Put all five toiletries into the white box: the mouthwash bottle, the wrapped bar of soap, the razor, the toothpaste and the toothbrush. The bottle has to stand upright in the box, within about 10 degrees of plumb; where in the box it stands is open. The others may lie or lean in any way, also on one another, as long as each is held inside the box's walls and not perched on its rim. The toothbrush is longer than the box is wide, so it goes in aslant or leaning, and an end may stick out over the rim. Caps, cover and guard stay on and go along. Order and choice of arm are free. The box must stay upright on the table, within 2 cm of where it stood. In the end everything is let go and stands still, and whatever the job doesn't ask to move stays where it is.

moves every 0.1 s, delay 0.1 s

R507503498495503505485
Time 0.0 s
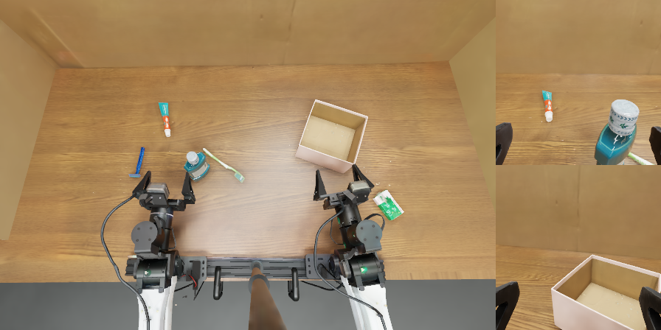C571 R561673307485500599599500515101 L446676306505510599600498496100

R514506496489507510485
R525502493485513519493
R533490491485519526500
R537488491484523531500
R537493491482525533500
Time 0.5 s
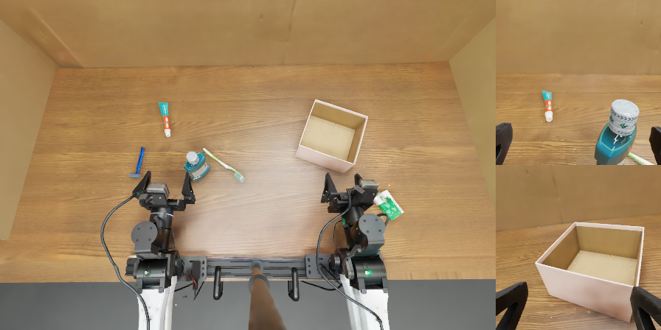C571 R569682304498524597598518497086 L446676306505510599600498496100

R535496491483526534500
R532495492485527534500
R530496493487529533500
R531496494487531532500
R532496495489534531500
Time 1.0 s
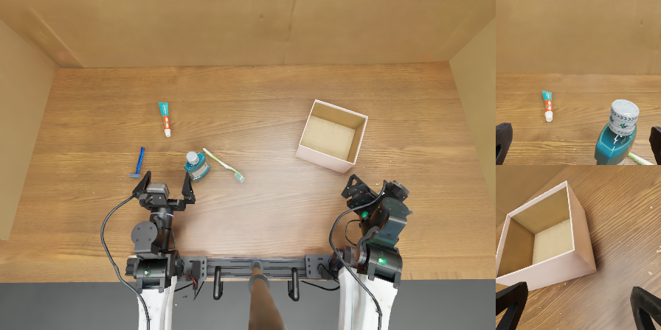C571 R585688299518558580573547450086 L446676306505510599600498496100

R534496496490535529500
R534497496491537528500
R535498496490538526500
R535498496491540524500
R537497496491542522500
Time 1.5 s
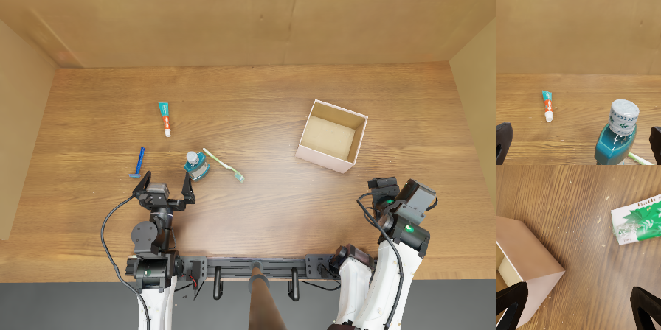C571 R598693294522583552518549415086 L446676306505510599600498496100

R538498495491543520500
R541499495490544518500
R538501495489545516500
R536504496488546514500
R528508497487546513500
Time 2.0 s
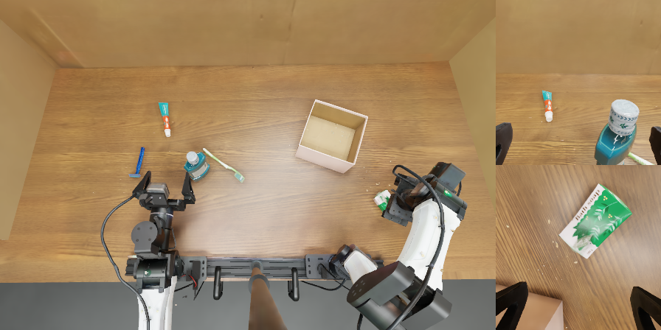C571 R609698291512597522458525413086 L446676306505510599600498496100

R523510498487546511500
R517510499488540508500
R515508500490535505500
R513502501494524501500
R512497502498515498500
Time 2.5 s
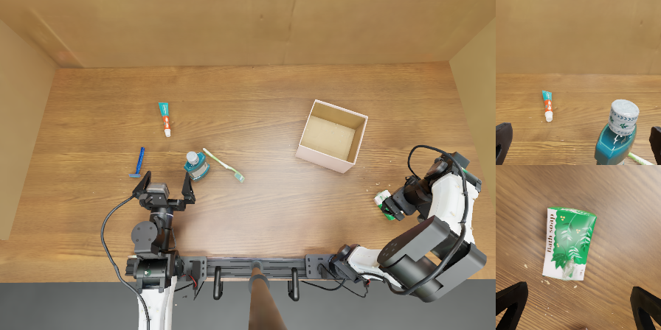C571 R613704290499600500420499441086 L446676306505510599600498496100

R512495501500508497500
R511495501500505497500
R511494501500503497500
R510494502500502497500
R508496501
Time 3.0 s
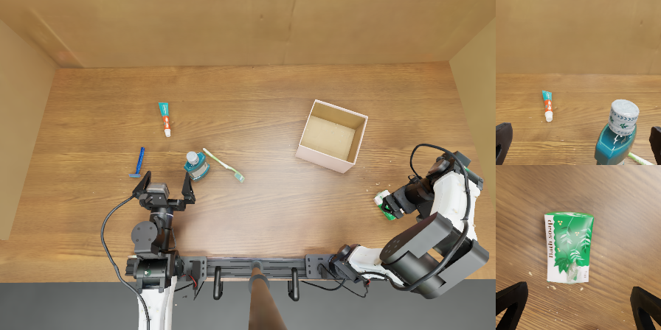C571 R614704290499600500415499448086 L446676306505510599600498496100

R505499500
R503500499
hold
hold
hold
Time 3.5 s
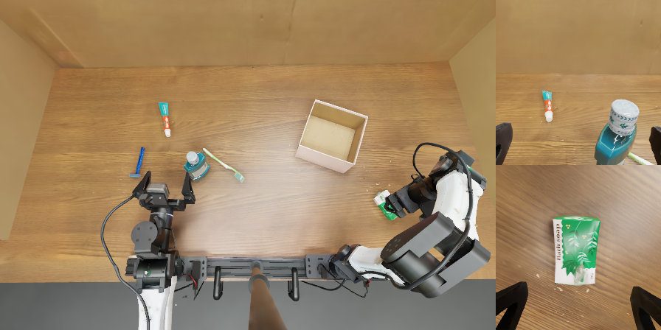C571 R616703290501600499414500449086 L446676306505510599600498496100

hold
R500509498
R501518495500501500500
R499532491
R494545485497502503500
R491547486496501504500
R491544488497500503500
R491534490498499503500
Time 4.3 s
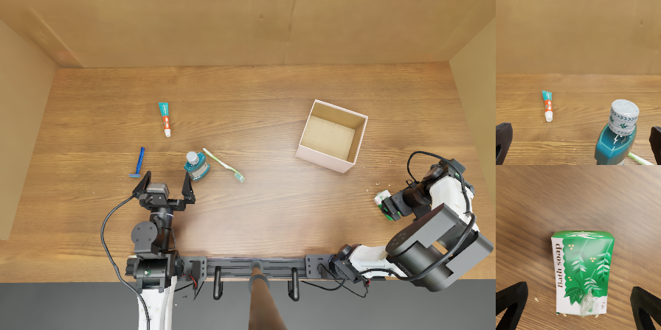C571 R619715290503600501413503452086 L446676306505510599600498496100

R490526490497499503500
R492518492498499503493
R493514494498499502493
R493511494498499502491
R493510494498499502493
